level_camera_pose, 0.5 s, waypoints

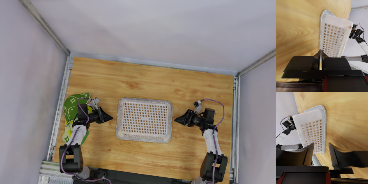R 254 1364 108, -75 54 39, 57 82 -5, 55. L -176 1371 125, 76 55 35, 58 -81 1, 0. Camera 1414, 0 98 21, 100 0 0
R564841277425554539557582495055 L456843281576555535558419501000

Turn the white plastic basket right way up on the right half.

R564839277426554540557582496056 L456843281576555535560420496000
